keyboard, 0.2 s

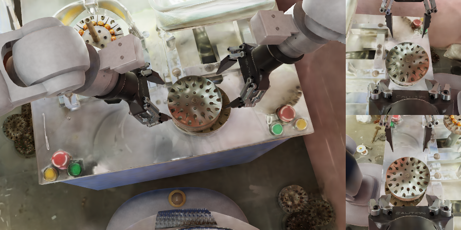R 102 695 225, -43 89 -13, -19 6 98, 76. L -14 696 202, 50 87 5, 19 -6 -98, 76. Camera 836, 0 97 24, 100 0 0

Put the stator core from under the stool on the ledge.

R> d1 f5 x1 L> f5 w1 x1
